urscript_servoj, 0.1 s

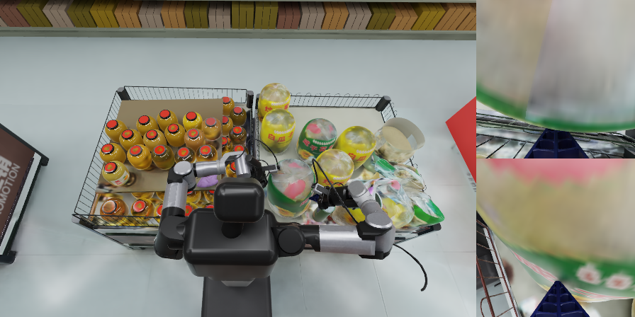R joints 61 -102 -32 -99 31 -52 -14, 264 -400 262, 23 58 -78, 93 -37 0, 0. L joints -83 23 -68 -86 74 58 90, 357 -179 256, 7 -55 -83, -99 -15 1, 0. Camera -184 -25 1480, 49 1 -87, 2 -100 0
servoj([1.0591, -1.7732, -0.5668, -1.7207, 0.5329, -0.9084, -0.2372]) # right
rq_move(255) # right
servoj([-1.4437, 0.3965, -1.1797, -1.5061, 1.2932, 1.0178, 1.5727]) # left
rq_move(255) # left

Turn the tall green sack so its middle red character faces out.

servoj([1.0755, -1.7372, -0.5970, -1.7466, 0.5747, -0.9064, -0.2117]) # right
servoj([-1.4511, 0.3823, -1.1694, -1.4751, 1.3002, 1.0060, 1.5923]) # left
